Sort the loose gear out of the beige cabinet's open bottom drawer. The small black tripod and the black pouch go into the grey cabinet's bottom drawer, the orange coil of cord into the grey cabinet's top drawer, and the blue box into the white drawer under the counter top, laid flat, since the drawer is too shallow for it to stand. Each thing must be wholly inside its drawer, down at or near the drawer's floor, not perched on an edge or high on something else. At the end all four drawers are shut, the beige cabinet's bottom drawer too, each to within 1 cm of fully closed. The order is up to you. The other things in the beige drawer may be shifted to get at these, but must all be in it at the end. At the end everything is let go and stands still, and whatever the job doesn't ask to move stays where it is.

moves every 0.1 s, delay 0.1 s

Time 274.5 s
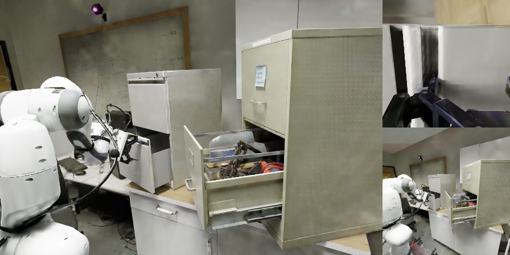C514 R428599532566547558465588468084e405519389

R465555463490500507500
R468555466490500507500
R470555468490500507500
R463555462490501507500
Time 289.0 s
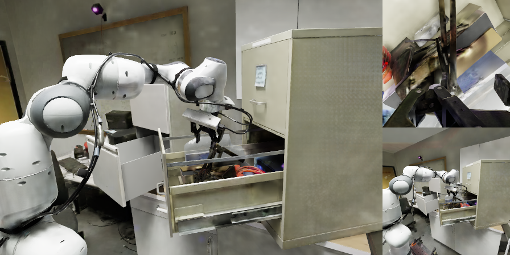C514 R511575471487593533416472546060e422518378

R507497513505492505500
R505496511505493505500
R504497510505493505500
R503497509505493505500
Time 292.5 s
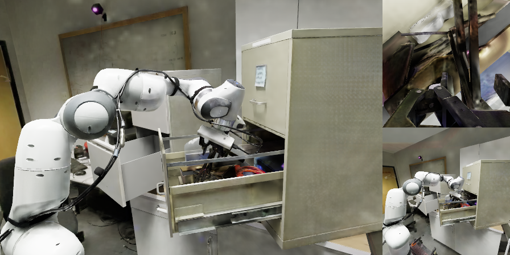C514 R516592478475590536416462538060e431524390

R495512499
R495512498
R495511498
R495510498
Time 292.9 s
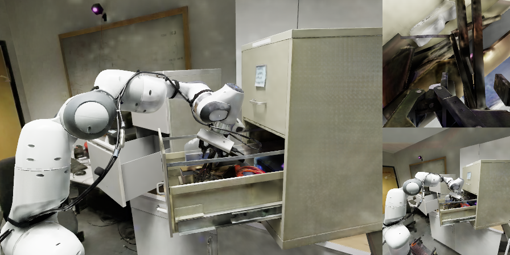C514 R515595478475590536416462538060e431524390

R496507499
R496504499
R496503499501501498460
R496502498501501498460
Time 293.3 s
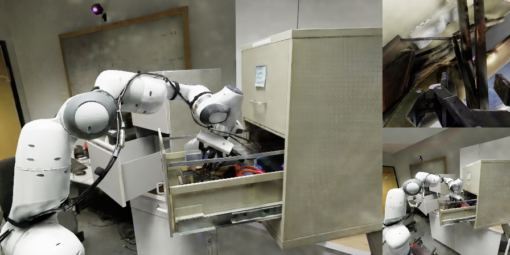C514 R515597478475590536416462538057e431524390

R496502498501501498460
R496501498500500498460
R496500497500500499462
R498499497500500499472
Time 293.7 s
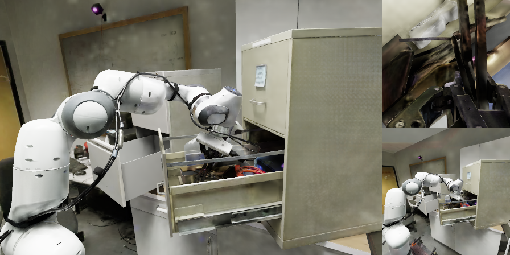C514 R514598478477590536415463538028e430523389

R499499496499500499472
R500499497499500500472
R501499498
R502499499
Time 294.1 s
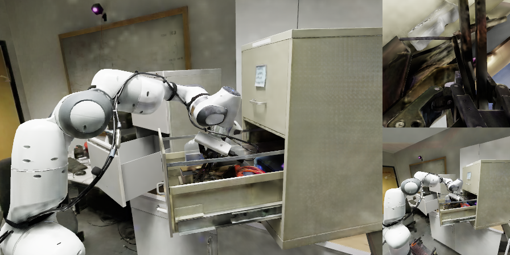C514 R513598478477590537415463538028e429523388

R502499499
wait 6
R500496501
R500492501
R500482502
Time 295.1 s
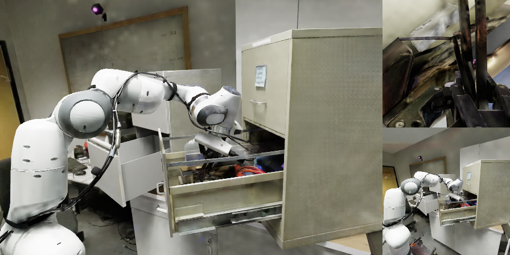C514 R514598477477590536415463538028e429523388

R500472502
R499461502500500499490
R497452502499500498490
R496444501498500497490
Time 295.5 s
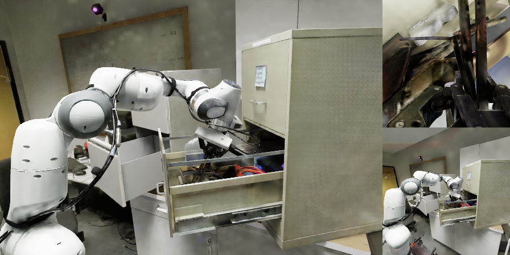C514 R514591477477591535414464537028e429523388

R494440501498499496490
R493436502498499494490
R492434502497498493490
R493445503497498494490
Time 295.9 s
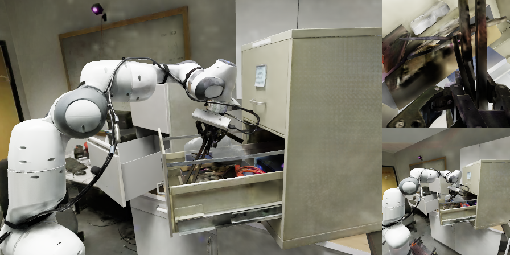C514 R513571476482593532411471535028e428522386

R494457504498499496490
R497476506
R499490506
R501498506
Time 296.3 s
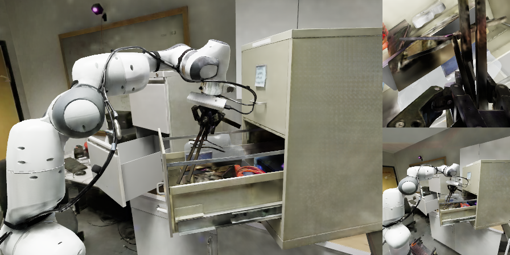C514 R511560475485594531409474533028e427521386

R501501507
R501501507
R501500507
R501500506
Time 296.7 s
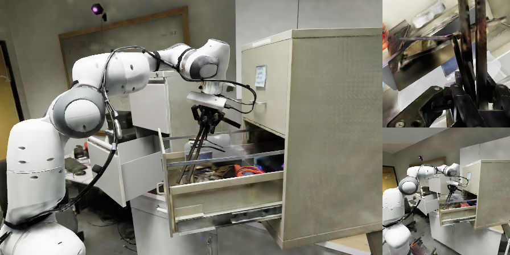C514 R511560476485594530409474534028e428522386

R501499504
R502499502
hold
hold
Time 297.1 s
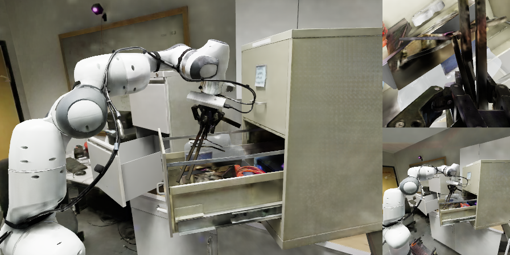C514 R511560477485594530410475535028e428522387

hold
hold
R498500500
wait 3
R494498501500498499490
R490496502500496498490
R478490504499490496490
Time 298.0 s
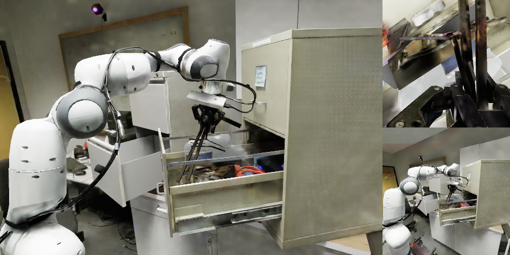C514 R511560477485594530410475534028e428522387

R468485504499485493490
R460480503499480490490
R455478502499478489490
R453478501499477489490
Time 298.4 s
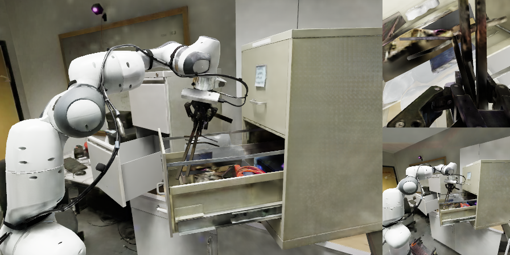C514 R501555481487595527404481521028e425521386

R453481499498476489490
R454484499498476489490
R455485499498476489490
R456487501498476490490
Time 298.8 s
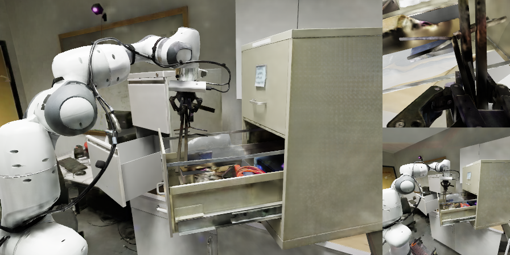C514 R489548483491597523401490502028e420519383

R456488501498476490490
R457490503499475490490
R458492505499475489490
R458494507499475490490
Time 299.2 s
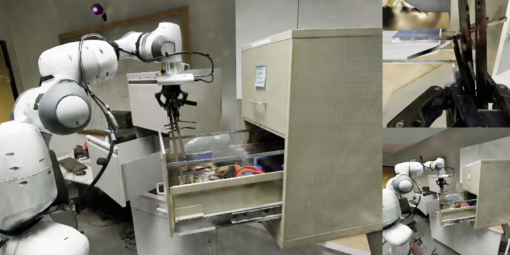C514 R475543486495598520402499480028e416518381

R458496509498475490490
R458498511498475490490
R459499512498474490490
R460500514499474490490
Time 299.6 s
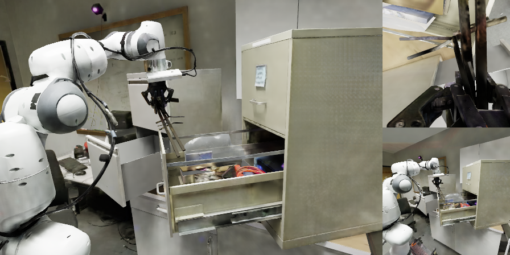C514 R462541491498598518409506459028e413517380

R460499514499474490490
R461498515499475490490
R462497517500475489490
R462496518500474489490
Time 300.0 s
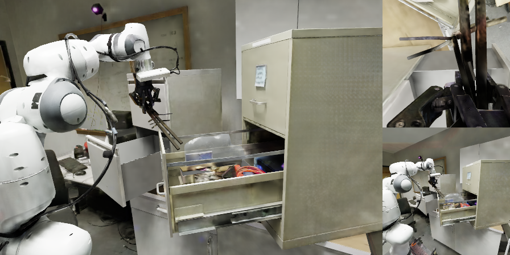C514 R448540496502599516422512438028e410517381

R463495520500474489490
R464495523501474489490
R464495525501474490490
R466498528501475491490
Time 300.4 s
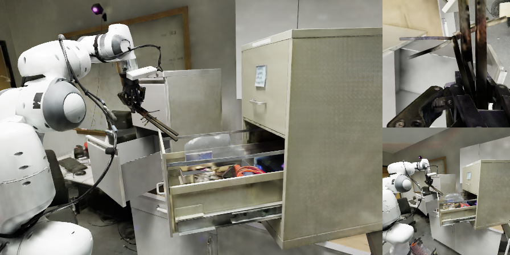C514 R434539501506599516440516422028e408517382

R467500530501475492490
R469505532502475493490
R469508534503475495490
R471512535503476497490
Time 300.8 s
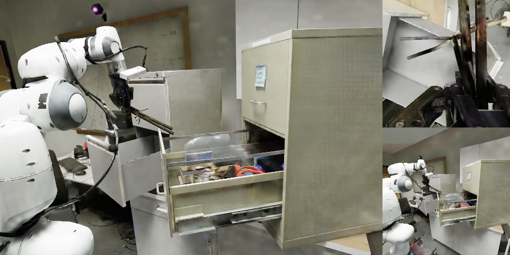C514 R420540508506598518462519409028e406518386

R472515535503476499490
R472519535504476502490
R470523536504476505490
R469526536505477507490
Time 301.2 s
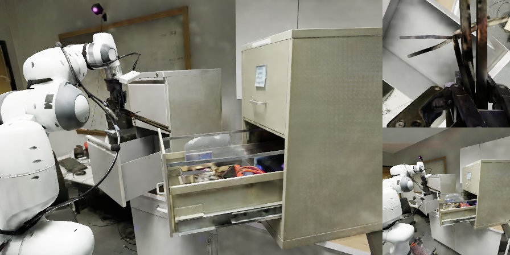C514 R412546515501598519482519404028e406519390

R470529536505477508490
R471532534504477508490
R473535532504478508490
R477534529504480507490
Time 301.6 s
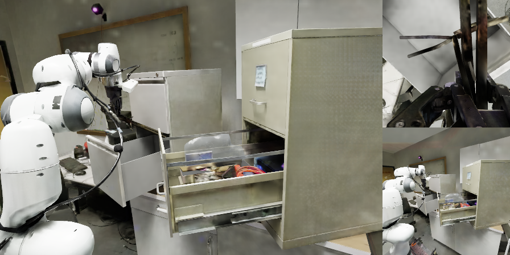C514 R403555524490597520500520402028e406521396

R483537527503481505490
R489540524502482503490
R492537520502484503490
R498540518501486501490
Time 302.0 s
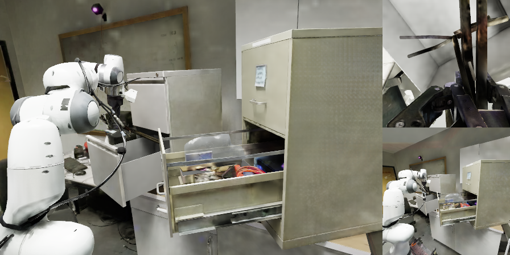C514 R400565530484597517514519403028e407524401

R502542515500488499490
R505544513500489498490
R508546512499489496490
R511547510499489495490
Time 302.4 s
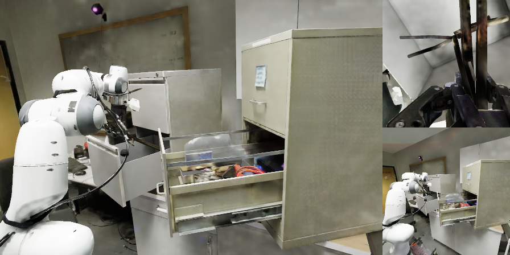C514 R400577533482598512523516404028e408527406

R514548510499489494490
R514548510499489493490
R515549510499489493490
R514549509499489493490
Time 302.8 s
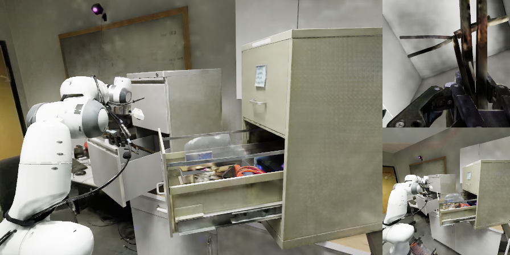C514 R405593535486599506532510406028e409531412

R514549509499489493490
R514548509499489493490
R514548509499489493490
R513548509498489493490
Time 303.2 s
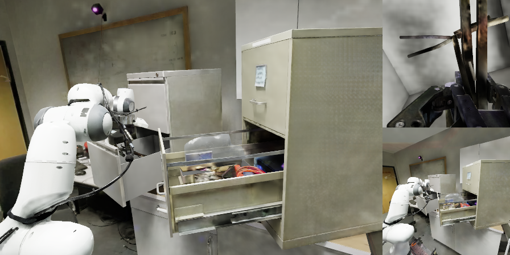C514 R409605537491600502538505408028e410534416

R513549509498489494490
R512546509499490494490
R508532509500492495490
R506527508501493496490
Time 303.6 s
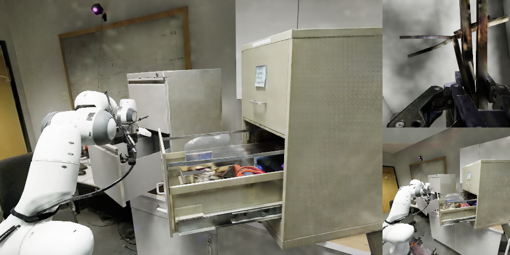C514 R412620538496600497544499410028e410539421

R504523507502494497490
R503521507502494498490
R503521506502494498490
R503519504502495498490
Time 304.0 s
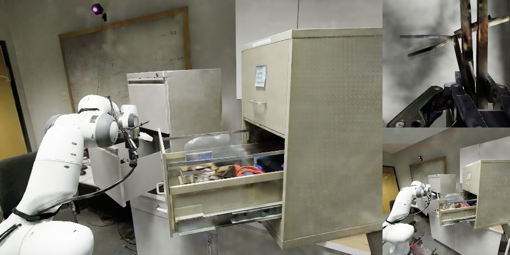C514 R414626539497600496546498411028e411541424

R502518503502495498490
R502514502502495498490
R502513501502495498490
R502513501502495498490
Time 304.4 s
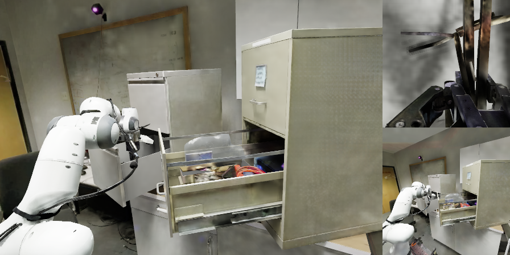C514 R414630540498600496547497412027e411543425

R502514500502496498490
R502514500502496498490
R501512500501496499490
R501509499501496499490
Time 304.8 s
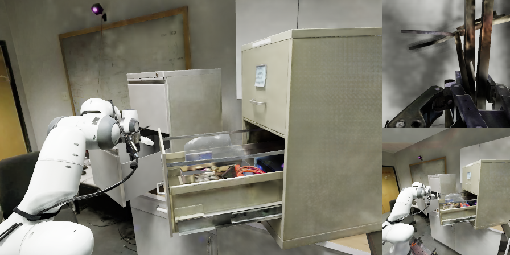C514 R414633541498600496547498412027e411543425

R501506500501496499490
R501505500502496499490
R501504500502496499490
R501504500502496499490
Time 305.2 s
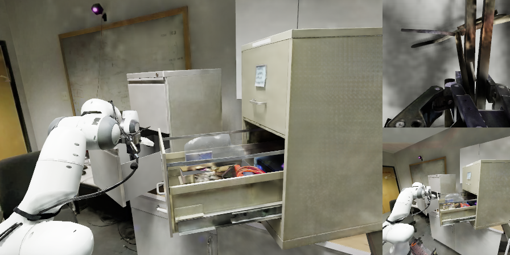C514 R414634541498600496547497412027e411544426

R500504499501496499490
R500502498501497499490
R500500498
R500499498
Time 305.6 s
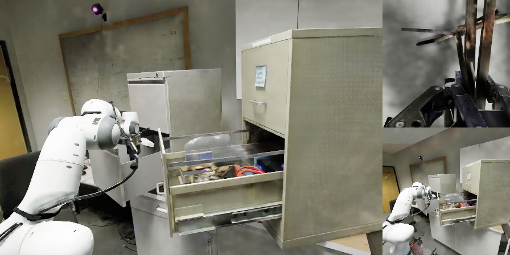C514 R414635541499600497550498413027e411544425

R500497497
R500496497
R500496498
R500497499
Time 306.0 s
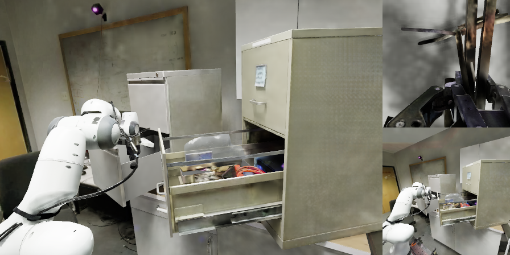C514 R414635541499600497551498414027e411543425

hold
hold
hold
hold
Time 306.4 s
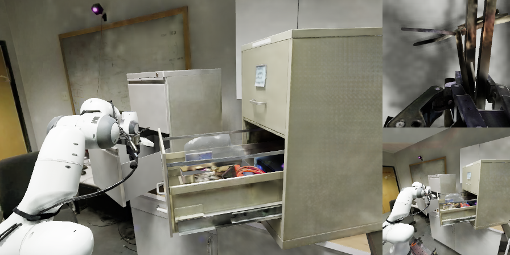C514 R414634540499600498551498414027e411542425

R500501501500501499528
R500500501500501499528
R500500501500501499528
R500501500500501500520
